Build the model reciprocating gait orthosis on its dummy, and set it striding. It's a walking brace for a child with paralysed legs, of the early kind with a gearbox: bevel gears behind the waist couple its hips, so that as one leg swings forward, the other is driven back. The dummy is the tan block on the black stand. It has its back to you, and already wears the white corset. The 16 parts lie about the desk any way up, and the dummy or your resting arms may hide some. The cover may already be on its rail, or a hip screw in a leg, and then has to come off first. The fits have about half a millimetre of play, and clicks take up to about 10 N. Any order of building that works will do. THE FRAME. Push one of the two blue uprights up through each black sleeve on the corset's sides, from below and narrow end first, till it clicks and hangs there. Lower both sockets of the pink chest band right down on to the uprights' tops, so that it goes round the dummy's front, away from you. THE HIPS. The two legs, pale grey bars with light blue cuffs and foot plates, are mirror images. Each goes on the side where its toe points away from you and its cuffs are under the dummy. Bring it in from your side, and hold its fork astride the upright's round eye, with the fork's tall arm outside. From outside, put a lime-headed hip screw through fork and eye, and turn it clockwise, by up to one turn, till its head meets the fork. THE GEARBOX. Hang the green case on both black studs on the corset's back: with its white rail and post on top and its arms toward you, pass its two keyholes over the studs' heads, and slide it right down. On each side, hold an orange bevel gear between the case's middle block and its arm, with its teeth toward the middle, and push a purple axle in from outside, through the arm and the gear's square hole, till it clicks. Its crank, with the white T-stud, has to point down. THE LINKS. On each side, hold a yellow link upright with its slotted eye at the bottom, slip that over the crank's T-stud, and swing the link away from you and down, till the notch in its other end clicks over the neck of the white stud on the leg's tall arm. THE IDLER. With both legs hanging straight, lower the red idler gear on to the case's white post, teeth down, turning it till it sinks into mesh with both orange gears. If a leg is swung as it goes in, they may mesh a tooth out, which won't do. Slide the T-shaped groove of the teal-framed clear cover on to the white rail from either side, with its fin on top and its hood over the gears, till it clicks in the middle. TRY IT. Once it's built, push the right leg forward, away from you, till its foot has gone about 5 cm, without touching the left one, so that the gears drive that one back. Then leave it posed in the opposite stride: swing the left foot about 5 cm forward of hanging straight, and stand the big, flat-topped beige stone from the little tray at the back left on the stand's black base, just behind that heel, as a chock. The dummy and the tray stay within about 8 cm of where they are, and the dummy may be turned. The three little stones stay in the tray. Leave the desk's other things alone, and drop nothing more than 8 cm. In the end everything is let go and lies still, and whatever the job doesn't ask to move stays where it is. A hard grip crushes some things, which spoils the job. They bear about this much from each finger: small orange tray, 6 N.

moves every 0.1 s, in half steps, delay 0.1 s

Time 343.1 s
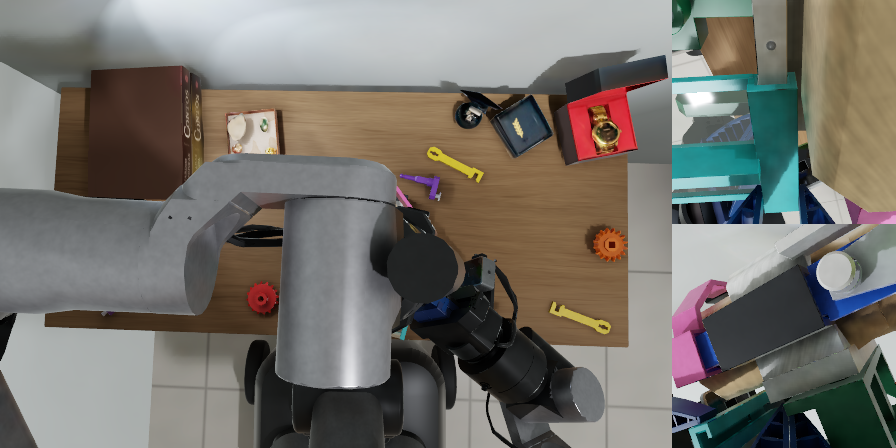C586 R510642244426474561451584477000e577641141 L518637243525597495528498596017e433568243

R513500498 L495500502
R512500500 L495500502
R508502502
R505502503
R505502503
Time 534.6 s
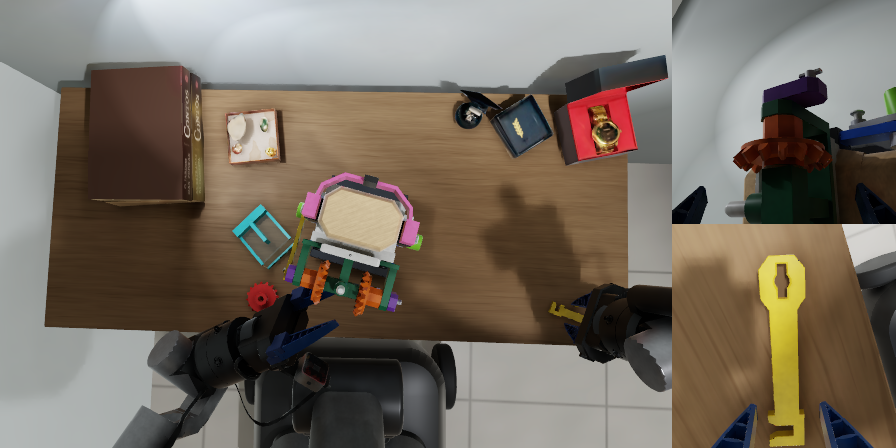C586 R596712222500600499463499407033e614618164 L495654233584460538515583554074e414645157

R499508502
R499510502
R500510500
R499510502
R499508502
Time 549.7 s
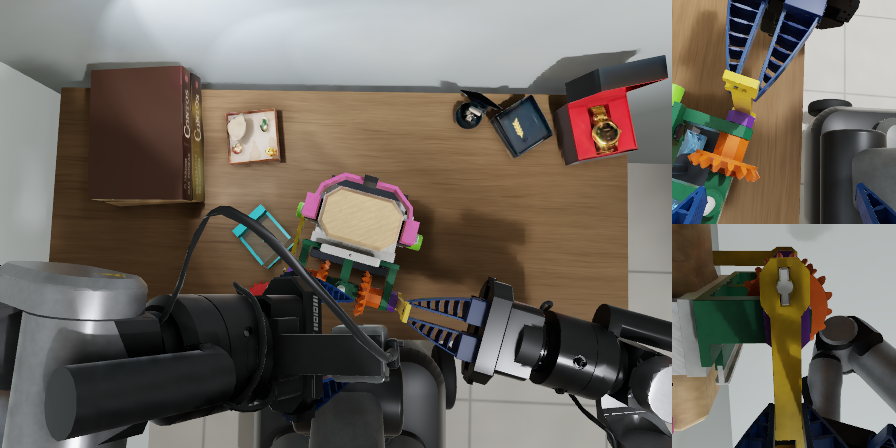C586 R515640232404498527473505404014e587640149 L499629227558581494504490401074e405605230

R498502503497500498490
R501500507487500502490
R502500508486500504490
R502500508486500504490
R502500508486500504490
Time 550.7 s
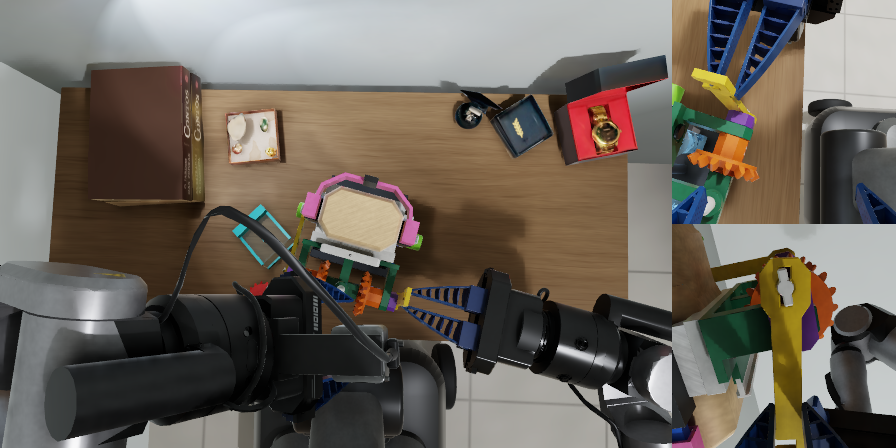C586 R515640236404499527473482405014e590640152 L499629227558581494504490401074e405605230

R502502505493500501490
hold
hold
hold
R504504509484500505490
R506506517469500510490
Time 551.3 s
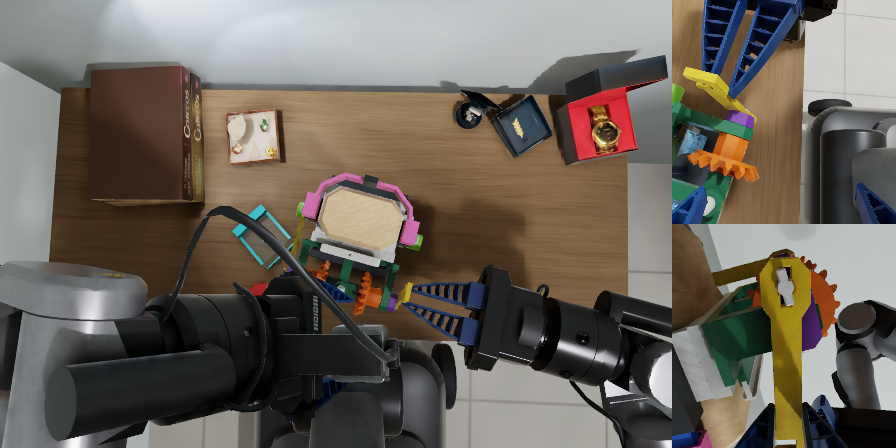C586 R516640237404499527474474407013e592639154 L499629227558581494504490401074e405605230

R505508519467500509490
R505510519466500508490
R506510517465498510490
R506512517465498510490
R506514517465500510490
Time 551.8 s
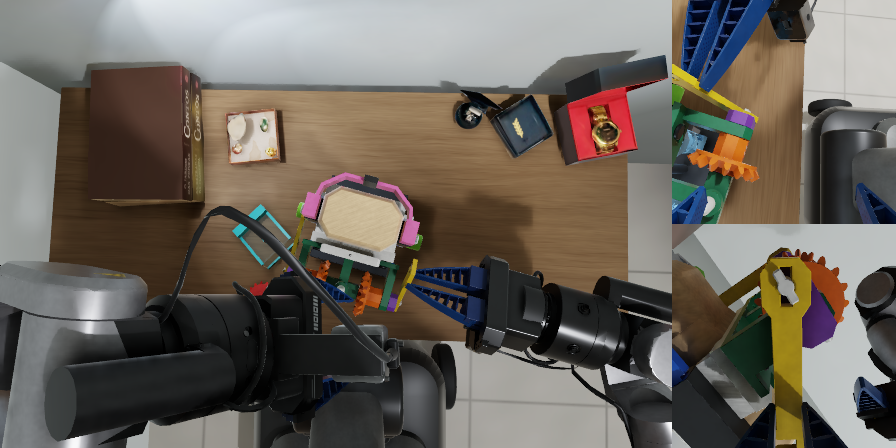C586 R517643242404499527478442421013e595639158 L499629227558581494504490401074e405605230

R506514515467500509490
R502510508481500505490
R502508508484500505490
R502510508475500507490
R504512509478500506490
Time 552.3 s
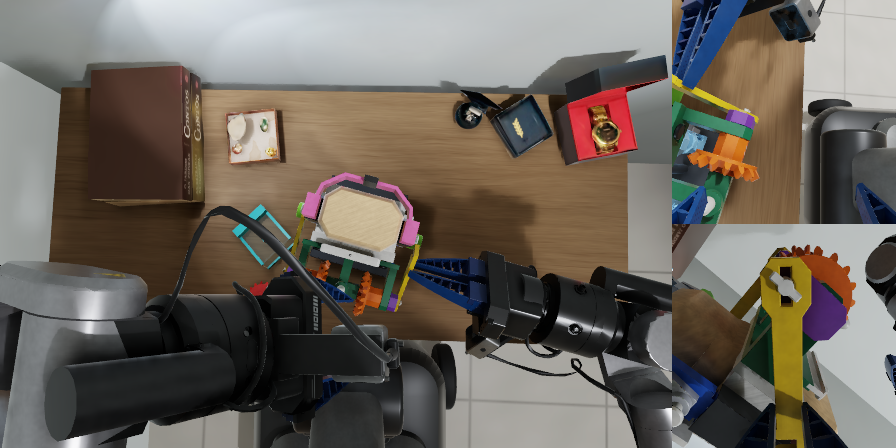C586 R518645245404499528483424437013e596638161 L499629227558581494504490401074e405605230

R503510506481500505490
R503510506481500505490
R502510505481500505490
R502510505484500505490
R502508504486500504490
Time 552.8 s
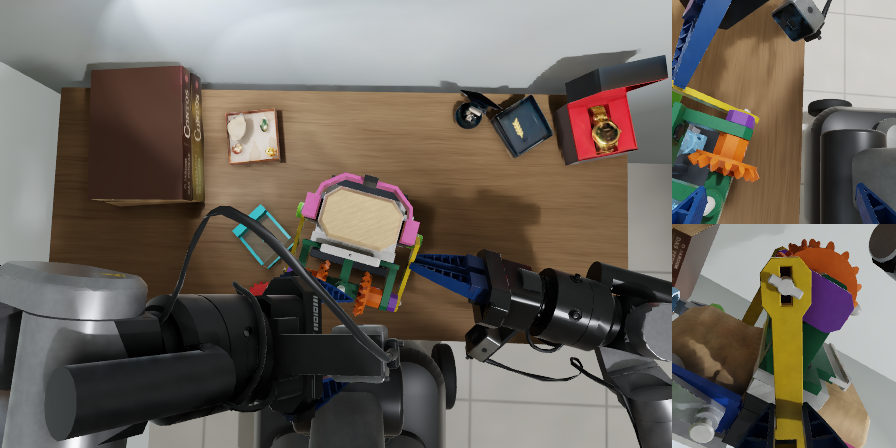C586 R518648247404499528487414451014e598638163 L499629227558581494504490401074e405605230

R502508504486500504490
R502508504485498503490
R501510503484498505490
R501508503486500504490
R501508503486500504490
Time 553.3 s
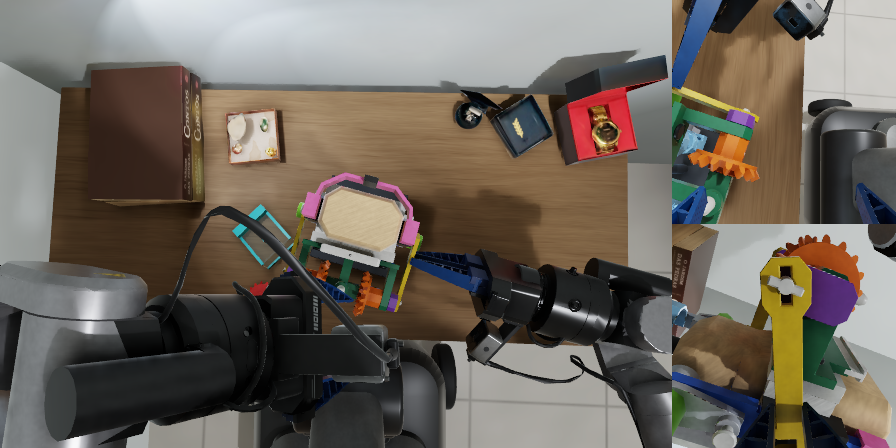C586 R518650248404499528490407464014e598637165 L499629227558581494504490401074e405605230

R502508504486500504490
R501510503486500504490
R502510501485500503490
R502508501486500504490
R502504501494500503490
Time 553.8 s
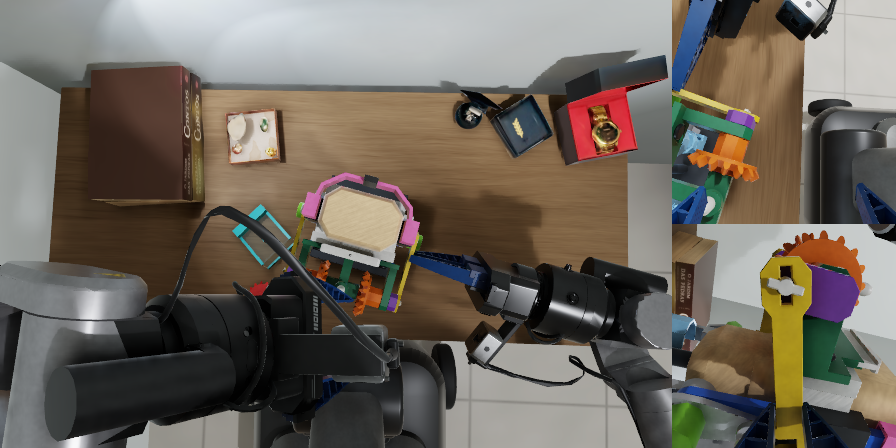C586 R519652248404500528493403476014e599637166 L499629227558581494504490401074e405605230

hold
hold
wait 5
R501504503493502501490
R501506503487504502490
R500506500487502502490
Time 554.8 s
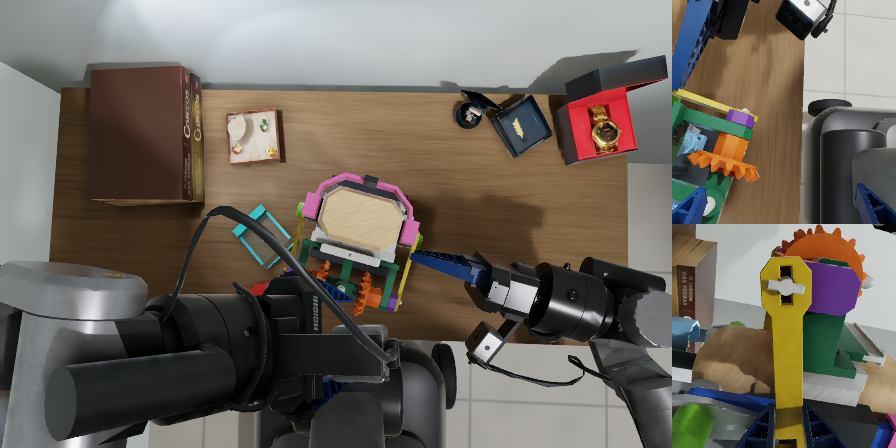C586 R519653249404500529494402481014e599637166 L499629227558581494504490401074e405605230

R499506497490500501490
R500506500490498501490
R500506500489498503490
R502506501489500503490
R500506500489500503490
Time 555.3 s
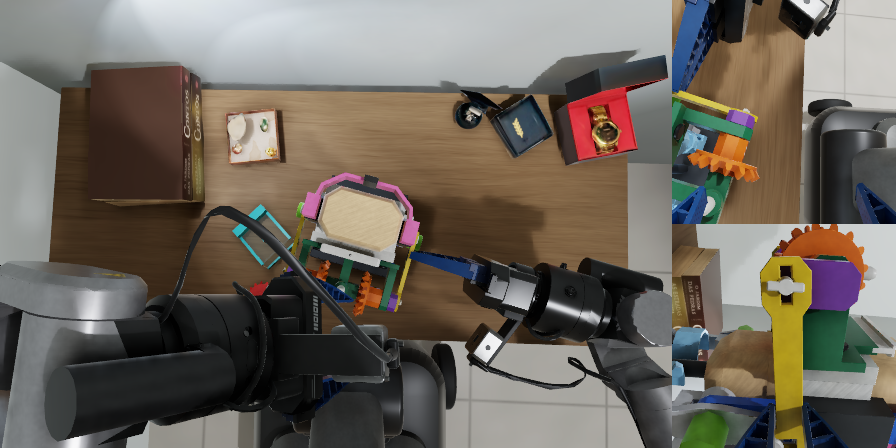C586 R519654249404500529497400491014e600637166 L499629227558581494504490401074e405605230

R500504500
hold
hold
hold
R502504501497500501490
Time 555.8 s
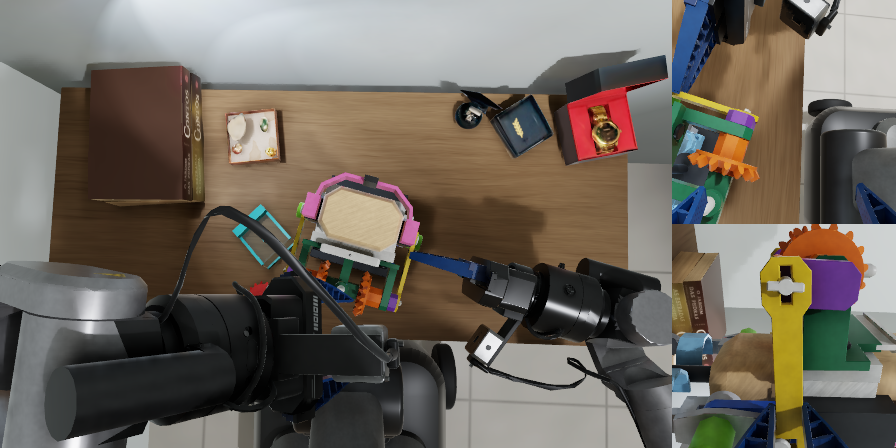C586 R519655249404500529498400494014e600637166 L499629227558581494504490401074e405605230

R502506501495500502490
R500506500492500502490
R498508499490500501490
R500508500490500501490
R500506500492500502490
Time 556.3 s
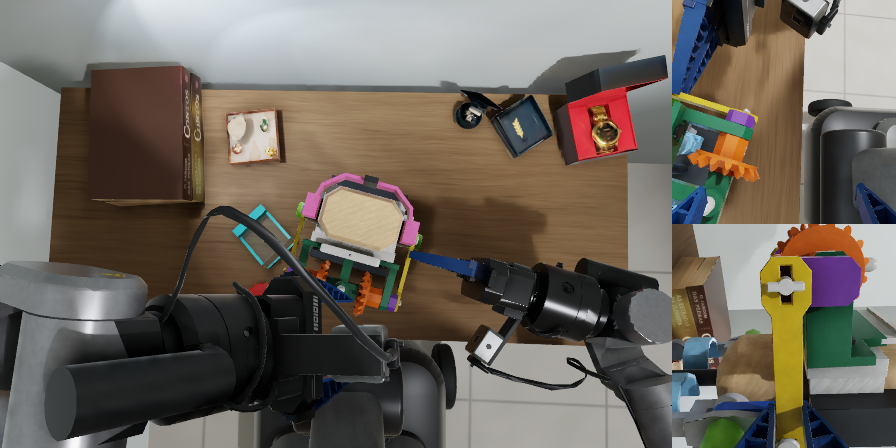C586 R519656249404500529500400501014e600637167 L499629227558581494504490401074e405605230

hold
hold
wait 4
R500500500503500499490
R500498500505500498490
R500498500505500498519
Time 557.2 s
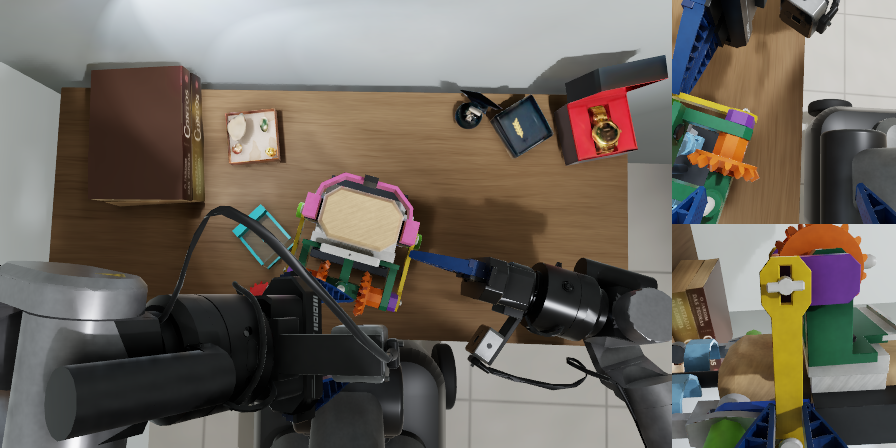C586 R519656249404500529500400502014e600636167 L499629227558581494504490401074e405605230

R500498500503500499519
R500498500503500499514
R500496500
R502496501
R502496501
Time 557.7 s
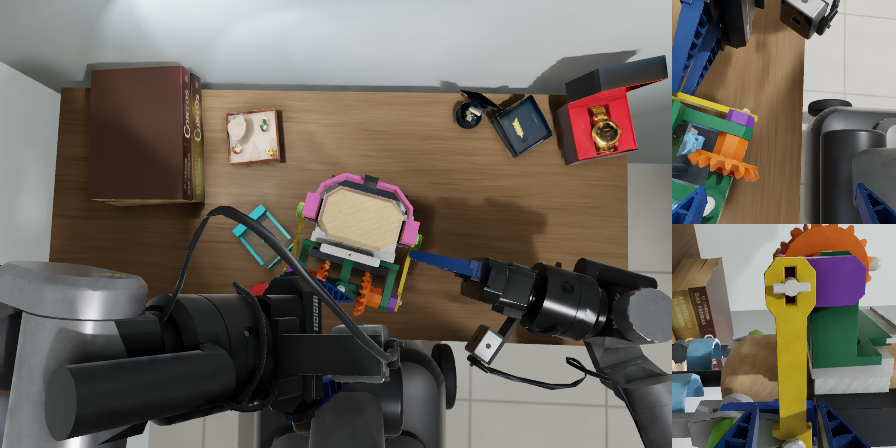C586 R519657249404501529499400500031e600636167 L499629227558581494504490401074e405605230

hold
R508498498
R515498494
R519500495
R518502496
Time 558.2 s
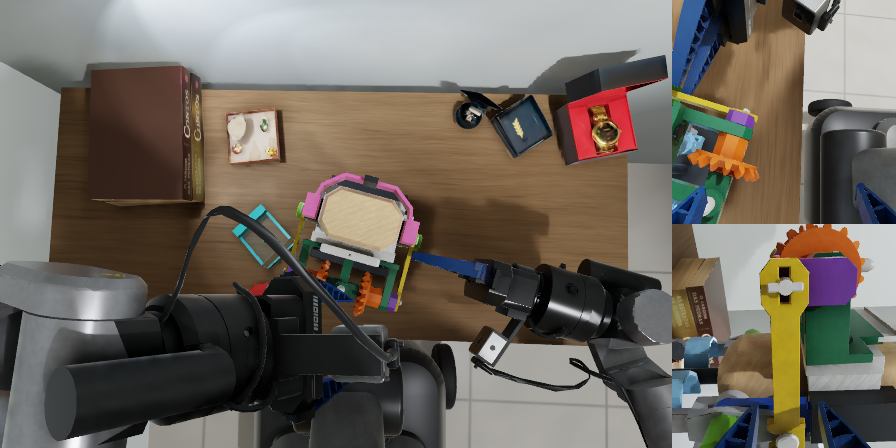C586 R521656248404500529500400500031e600636166 L499629227558581494504490401074e405605230

R515502497
R515500497
R515502497
R515502497
R513502498
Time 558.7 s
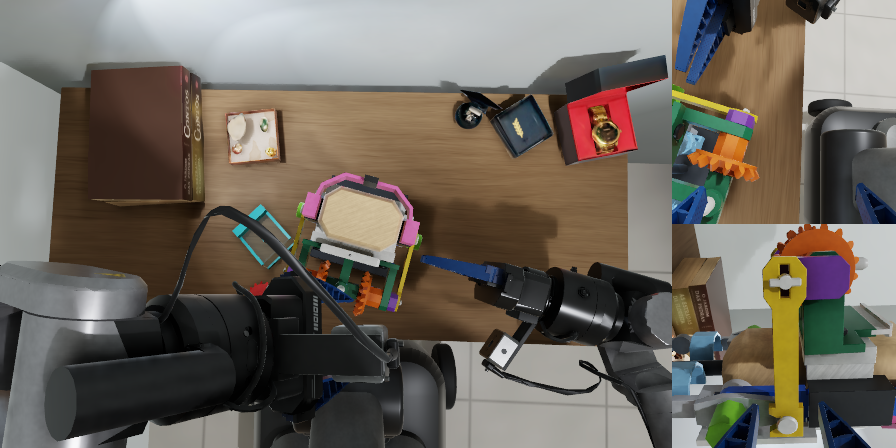C586 R524656247404500529500400500031e601635165 L499629227558581494504490401074e405605230

R513500498
R513500498
R513502498
R513502498
R513502498
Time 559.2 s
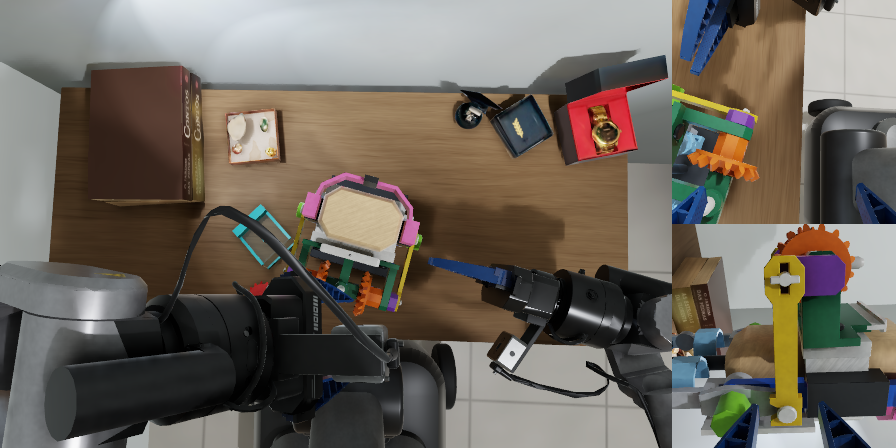C586 R527656246404500529500400500031e602634165 L499629227558581494504490401074e405605230

R512502500
R510500499
R511500497
R513500498
R510502499
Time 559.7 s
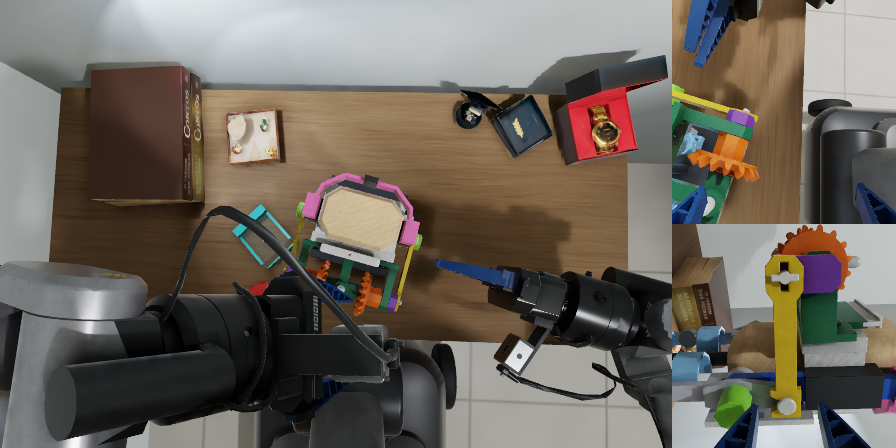C586 R529656246404500529500400500031e602634164 L499629227558581494504490401074e405605230

R507502499
hold
hold
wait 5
L479514500493488505466
L459530500484476512466
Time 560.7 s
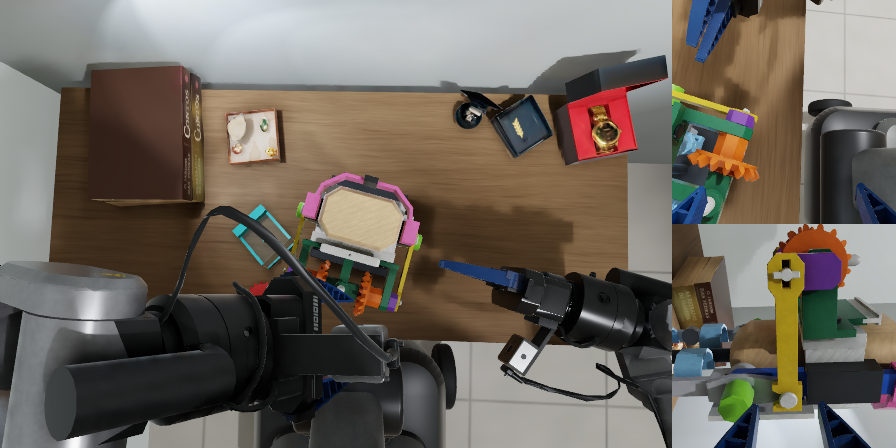C586 R530656246404500529500400500031e603633164 L497630227557582494507488401061e403605229

L450540499482472515479
L450544499482472515500
L450548504484472516500
L449552505483472518500
L451554505484472516500
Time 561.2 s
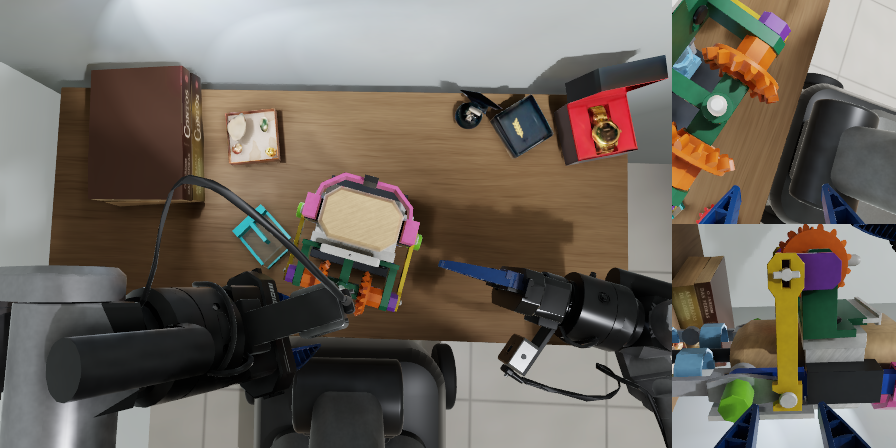C586 R530656246404500529500400500031e603633164 L484642227547588494535476410040e396605221

L452558507485470514500
L470536504490482510500e481494480
L475536504491482508500e486494485
L466550508489476512500
L472540505490482510500
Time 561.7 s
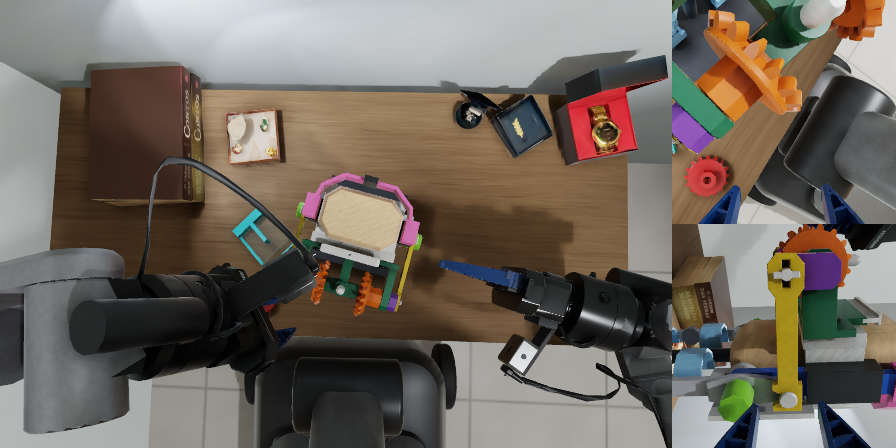C586 R530656246404500529500400500031e603633164 L475654229538592494556472422040e391606216

L474540506491482508500
L467554509490474513500
L475542504491480511500
L477542503491482508500
L470556508489474512500
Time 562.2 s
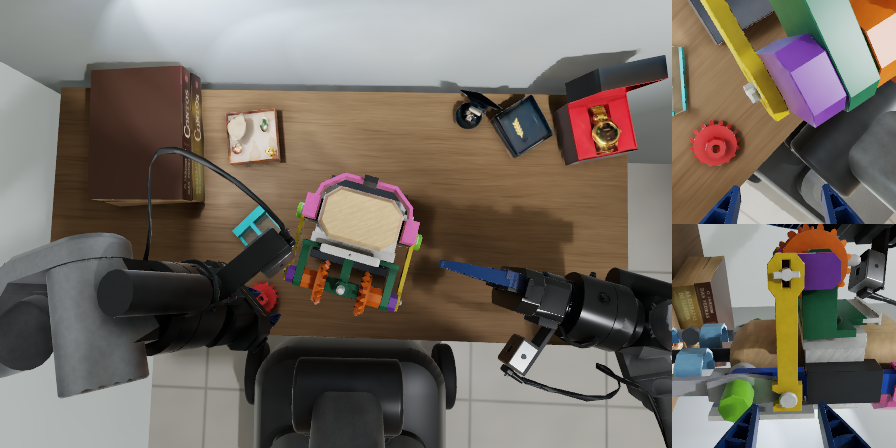C586 R530656246404500529500400500031e603633164 L468664231531595494572472436040e390608212

L478542502492482509500
L483542502492482509500
L476558505489474515500
L474566501487470515500
L478562502487470515500
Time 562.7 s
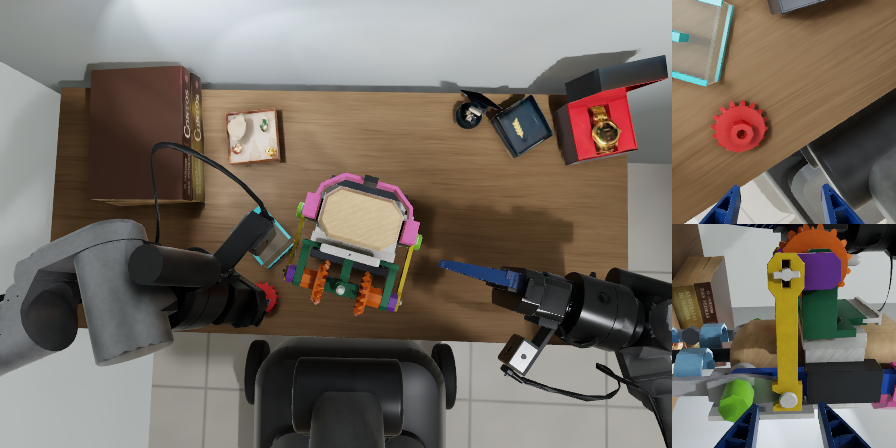C586 R530656246404500529500400500031e603633164 L462678233521597491587477457040e391613211

L482560499487470515500
L485556498487470515500
L489552496487470515500
L494546494488474514500
L498528495491484508500
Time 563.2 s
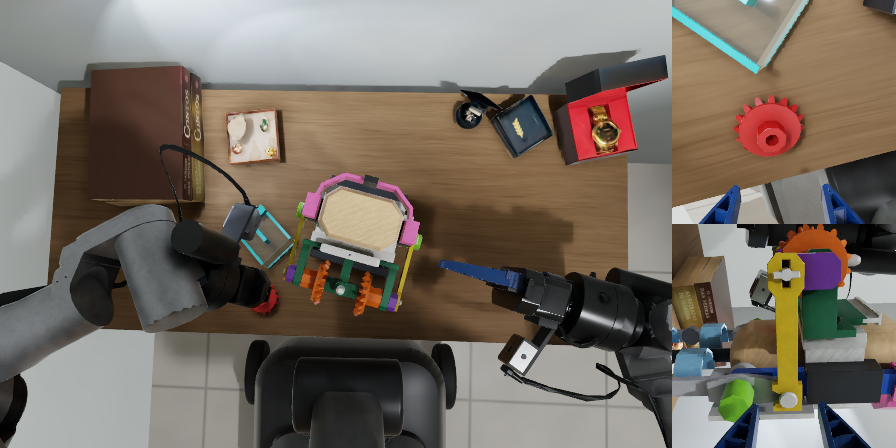C586 R530656246404500529500400500031e603633164 L458692233511598484598487485040e396619212

L498522495492486509500e512500516
L500522496492484509500e512498519
L500520496492486509500
L502514497494490506500
L502512497494492506500
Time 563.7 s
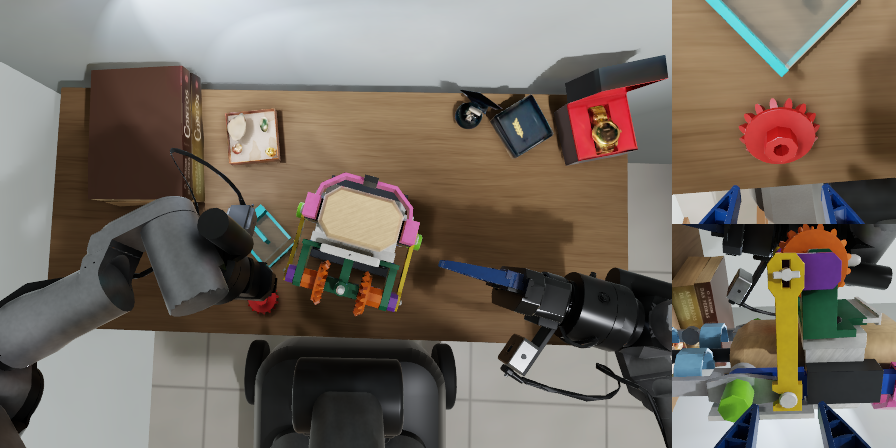C586 R530656246404500529500400500031e603633164 L457697232506598479600494498040e399621215

L502512497494490506500
L503510495495490504500
L503510495494490506500e506492513
L503510495494492506500e509490517
L501510498497492505500
